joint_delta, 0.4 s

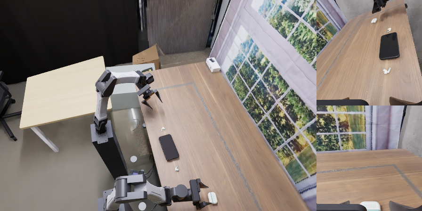R joints -10 111 47 57 0 0, 505 -344 91, 98 -18 -11, -18 -98 0, 74. L joints 24 110 81 -59 68 115, 401 274 116, 39 -84 -37, -88 -22 -42, 74. Camera 191 -502 1197, 16 57 -80, 96 -27 0

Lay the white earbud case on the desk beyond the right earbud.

R500491498502500500499 L500500500500500500499
